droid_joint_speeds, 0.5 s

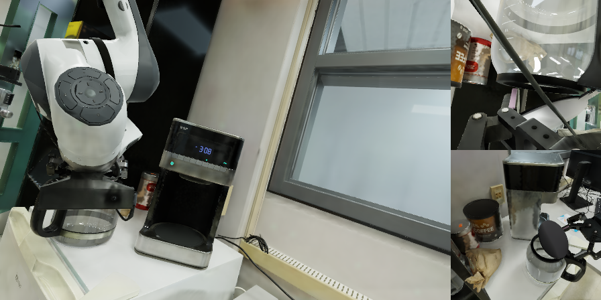R joints 24 35 -16 -119 115 126 -157, 626 218 164, 44 75 -49, -89 43 -15, 87. Camera 361 -323 304, 82 58 2, 55 -79 28

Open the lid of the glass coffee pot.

[0.09, -0.15, -0.20, -0.14, -0.29, -0.19, 0.14, 0.00]
